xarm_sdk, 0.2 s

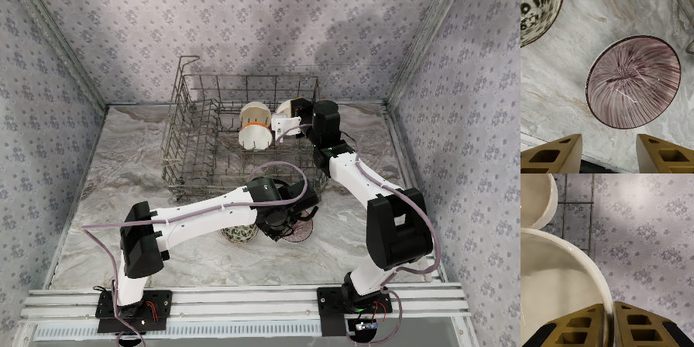R 497 -152 258, 91 35 -21, 21 6 98, 6. L 173 -110 136, 17 -19 -97, 63 -73 25, 34. Camera -119 -48 902, 51 0 -86, -2 -100 -1
right.set_servo_cartesian([496.6, -151.8, 257.7, 102.3, -1.0, 111.0])
right.set_gripper_position(58)
left.set_servo_cartesian([173.0, -109.6, 136.3, 165.3, -0.2, 40.9])
left.set_gripper_position(309)

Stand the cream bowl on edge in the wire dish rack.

right.set_servo_cartesian([498.0, -151.1, 257.8, 100.9, -0.4, 111.4])
right.set_gripper_position(0)
left.set_servo_cartesian([166.3, -103.5, 120.6, 169.1, -0.4, 41.5])
left.set_gripper_position(310)
